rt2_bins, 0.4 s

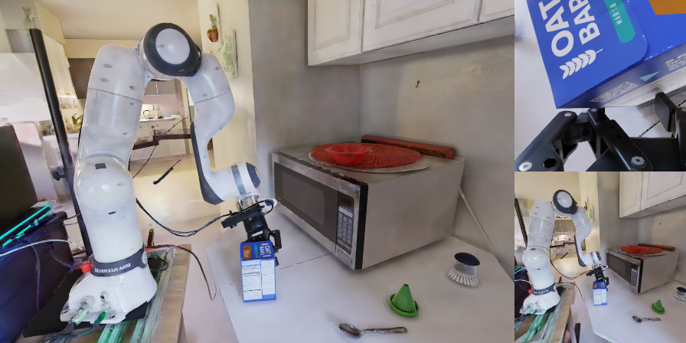R 396 43 48, 17 -59 -79, -79 40 -47, 53. Camera 279 -616 551, 14 95 -28, 99 -16 -5

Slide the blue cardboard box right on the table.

0 118 111 128 127 128 127 103
